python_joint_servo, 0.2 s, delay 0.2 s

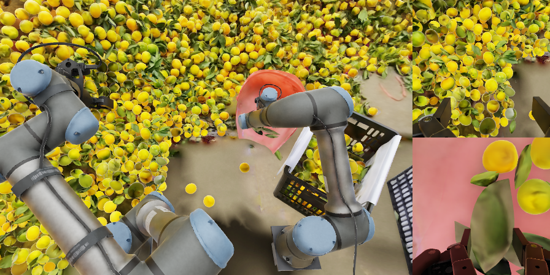R joints -78 -145 -91 -28 88 15, 707 -312 28, 10 -1 -99, -7 -100 0, 48. L joints -46 -55 -110 -85 70 39, 378 376 609, 47 -2 -88, 0 -100 2, 87. Camera -159 30 1239, 55 -2 -84, -3 -100 0
right.servo_j([-1.353, -2.523, -1.588, -0.497, 1.541, 0.267])
right.gripper.move(0.048)
left.servo_j([-0.803, -0.954, -1.927, -1.480, 1.227, 0.689])
left.gripper.move(0.087)

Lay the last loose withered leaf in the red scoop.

right.servo_j([-1.353, -2.468, -1.606, -0.534, 1.541, 0.268])
right.gripper.move(0.087)
